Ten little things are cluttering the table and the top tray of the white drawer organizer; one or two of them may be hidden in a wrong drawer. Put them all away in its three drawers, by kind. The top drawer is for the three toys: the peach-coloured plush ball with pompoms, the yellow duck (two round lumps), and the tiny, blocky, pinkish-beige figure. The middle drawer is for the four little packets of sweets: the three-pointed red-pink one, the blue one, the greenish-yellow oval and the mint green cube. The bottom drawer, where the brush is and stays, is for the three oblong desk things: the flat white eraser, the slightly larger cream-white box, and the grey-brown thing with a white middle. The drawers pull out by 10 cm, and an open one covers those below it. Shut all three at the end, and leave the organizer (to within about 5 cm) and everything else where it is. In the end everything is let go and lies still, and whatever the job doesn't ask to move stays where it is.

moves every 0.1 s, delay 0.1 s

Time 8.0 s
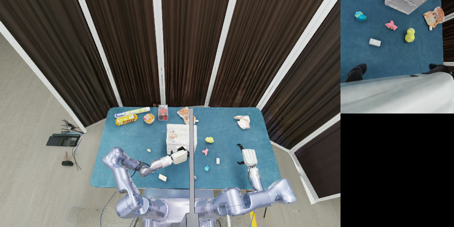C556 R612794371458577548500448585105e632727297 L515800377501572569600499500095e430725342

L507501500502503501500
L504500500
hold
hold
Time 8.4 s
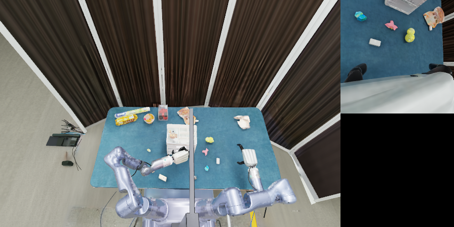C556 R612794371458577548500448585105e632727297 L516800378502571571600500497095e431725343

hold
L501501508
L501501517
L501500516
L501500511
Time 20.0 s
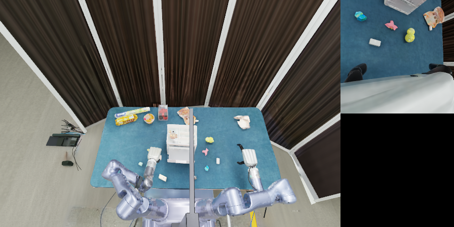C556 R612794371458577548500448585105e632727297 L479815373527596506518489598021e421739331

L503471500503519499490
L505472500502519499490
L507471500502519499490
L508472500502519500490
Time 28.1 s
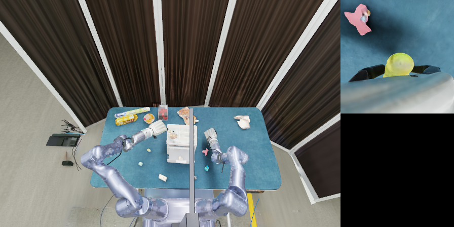C556 R578831416520598507466500594041e590734344 L481773396503600504580495560062e423683326

R500490503
R500492503
R500495503
R499497503
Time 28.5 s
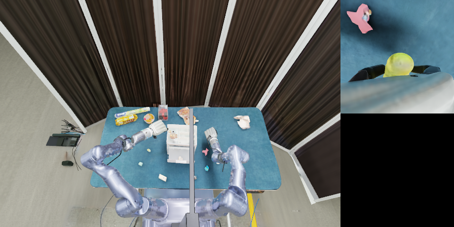C556 R578829416520598507466500594041e591732344 L481773396503600504580495560062e423683326

R499497503
R499497503
R499497502
R500498502
hold
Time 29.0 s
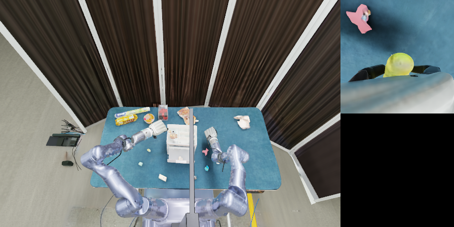C556 R577829417520598507466500594041e591731344 L481773396503600504580495560062e423683326

hold
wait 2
R498485491
R496469482
R493458477503504494490
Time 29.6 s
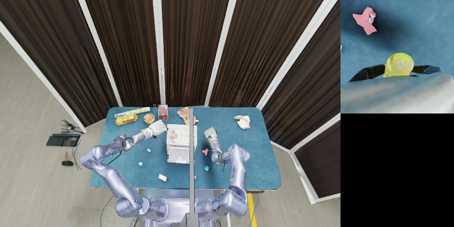C556 R576823413520598507466501594041e590726345 L481773396503600504580495560062e423683326

R492455471506506489490
R485458466504505490490
R487459466503504489490
R482459466502502491490
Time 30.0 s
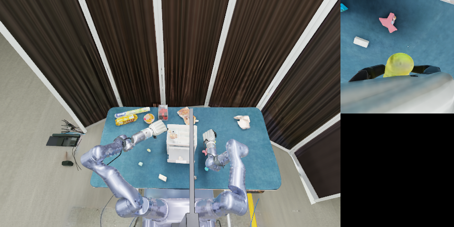C556 R572808401534593510471500596041e585717347 L481773396503600504580495560062e423683326

R480461466500500492490
R478462467499498493490
R475463467498497494490
R470466468496496496490
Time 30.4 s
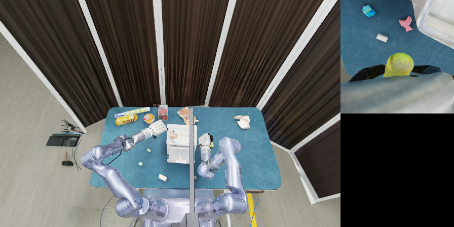C556 R563792386545589509471505595041e574709348 L481773396503600504580495560062e423683326

R466469469495494497490
R466478477495493498490
R467487485495494499490
R468491487494494500490
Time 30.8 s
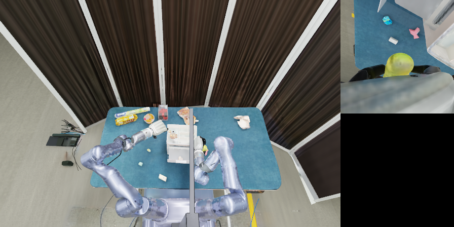C556 R548781374548587506462514591041e564701347 L481773396503600504580495560062e423683326

R480495492496496500490
R480504498496496500490
R473512500494494500490
R471513499493494501490
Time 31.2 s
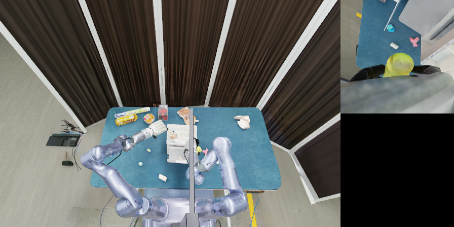C556 R539781372548587504457520588041e561698346 L481773396503600504580495560062e423683326

R479520502492493501490
R483528504491492501490
R487529504492494501490
R493528502494496500490
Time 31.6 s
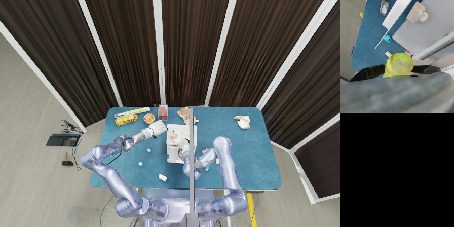C556 R529791374547588499446530579041e562702347 L481773396503600504580495560062e423683326

R498529500496497500490
R501525499
R501519500
R500510500500500500524
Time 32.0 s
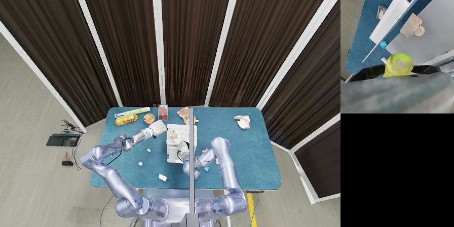C556 R529800374547588497444532577041e563708348 L481773396503600504580495560062e423683326

R500504500500500500524
R501501501500500500519
R501501501500500500505
hold
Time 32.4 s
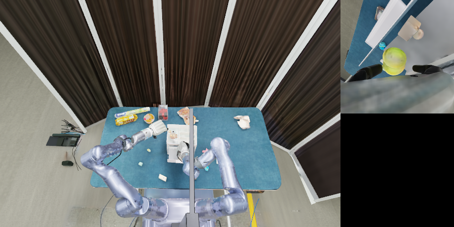C556 R529801374547588497444532576053e562709348 L481773396503600504580495560062e423683326

hold
hold
R501492500
R500483500
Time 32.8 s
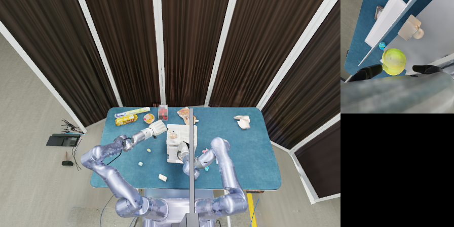C556 R529801374547588497444533576053e563708348 L481773396503600504580495560062e423683326

R499473500
R499468500
R499479500
R499493500
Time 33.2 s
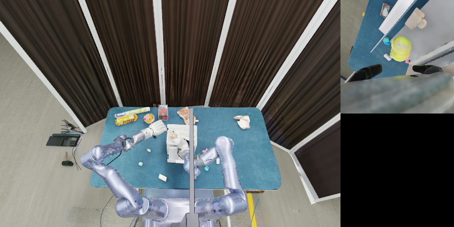C556 R529791374547588497444532577053e565701347 L481773396503600504580495560062e423683326

hold
hold
hold
R508493497 L507501505504497497500
R517486496 L514503510509493494500
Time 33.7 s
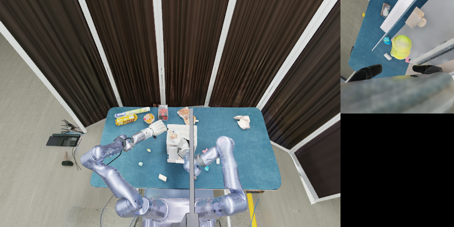C556 R530790374547588497444532576053e566699346 L482773397502600507580494560062e423684327

R523483501 L521506509508488491500
R525482504 L522507509508485492500
R526483509 L524508507507484496500
R527484512 L524509506506483499500
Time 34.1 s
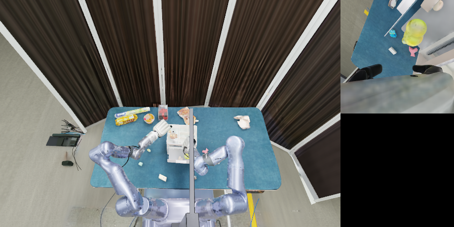C556 R540782375548588497444533576053e578692342 L491776401507597524566478572062e433691337

R527485516500501500496 L525510504503483501500
R526487519 L524513501501483503500
R524489523 L520515500498483505500
R523490524 L516517498496484506500
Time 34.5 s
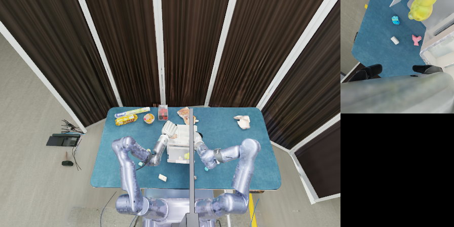C556 R549777381548588498444533576053e589686337 L499780403497596527550478584062e450698345

R522492525 L510517498494485506500
R522493525 L506518497492485506500
R521495526 L502517498494490504500
R518496525 L503516497496496501500
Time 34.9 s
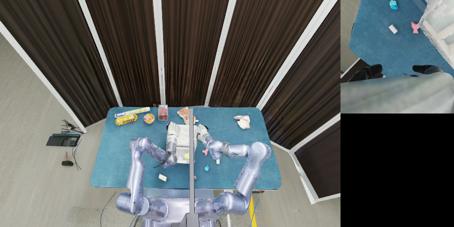C556 R558773392548588498444533576053e596683331 L502787403483597517532489594062e467702346

R511498515 L501510499498498501500
R504500505 L501503500499499501460
L502500500500500500460
L502500500500500499461
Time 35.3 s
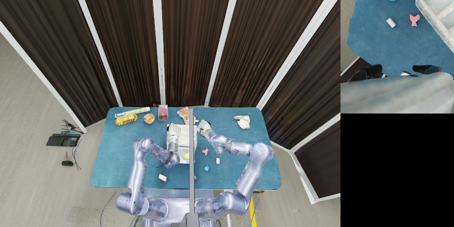C556 R561772398548588497444533576053e598683330 L502790402481597514529492595037e469704346

L501500499500501500473
L501499500500501500473
L500499500500500500473
L500490501
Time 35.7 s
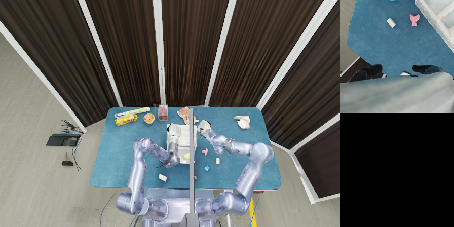C556 R562772398548588497444533576053e598683330 L502790402482597514529492595031e469703346

L500484501
L501487501
L501490499
L501490498
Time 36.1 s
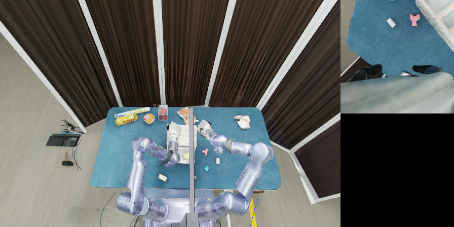C556 R562772398548588497444533576053e598683330 L502785402482597513529492595031e468700346

L501489500
L501491500
L501492500
L501493499
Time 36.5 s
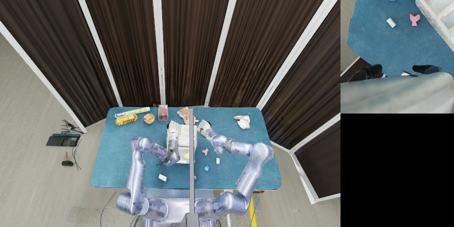C556 R562773398548588497444533576053e598683330 L502782403482597514529492595031e468697345

L501493499
L501493499
L501496499
hold
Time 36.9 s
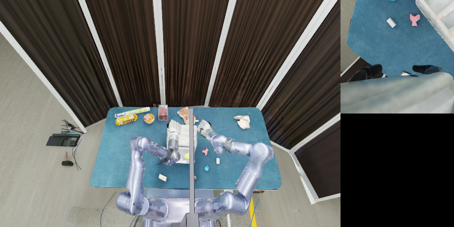C556 R562773398548588497444533576053e598683330 L502779402482597514529492595031e467695344

hold
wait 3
L500490499499502501490
L500480497498505502490
L501478491498506503490
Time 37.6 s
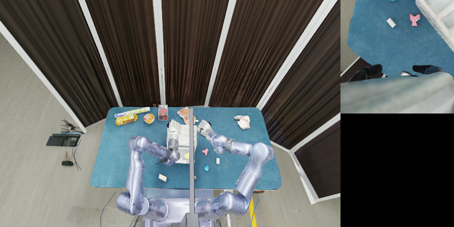C556 R562773398548588497444533576053e598683330 L502775402480597513533494594031e465691343

L502483483497507503490
L504491473497509504490
L503496468497509505490
L503499471497508505490
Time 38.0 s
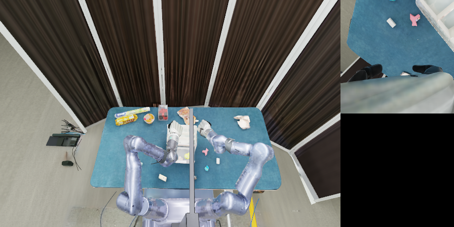C556 R562773398548588497444533576053e598683330 L503771391475596511545501589031e463684339

L502506474498508505490
L502514472497510506490
L502517472497510506490
L501523481498510505490
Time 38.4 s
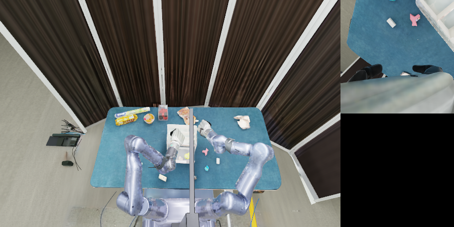C556 R562773398548588497444533576053e598683330 L504775379469595511556509583031e465684339

L501531486498510506490
L499531488498509506490
L500531495498508505490e502526512
L499534502499507504490e499530513
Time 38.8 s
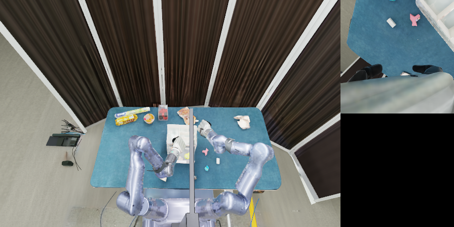C556 R562773398548588497444533576053e598683330 L505786375464592513565515574031e468690342

L498528502499505503490
L499524500
L500524501
L498523500
